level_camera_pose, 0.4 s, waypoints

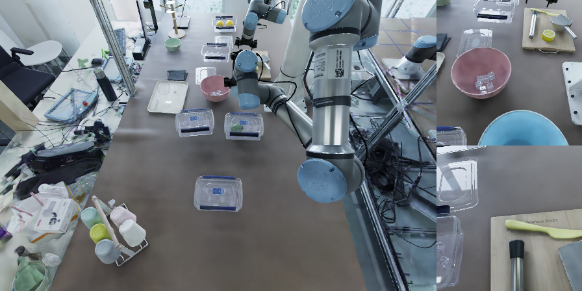R 184 874 1470, 0 86 51, 99 8 -14, 88. L 92 705 863, -2 82 57, 100 -1 4, 71. Camera 1015, 0 81 59, 100 0 0
R546719617500586551599508486088 L523676466498582557600499504071

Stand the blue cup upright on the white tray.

R546718617 L499693478482585549591496540031
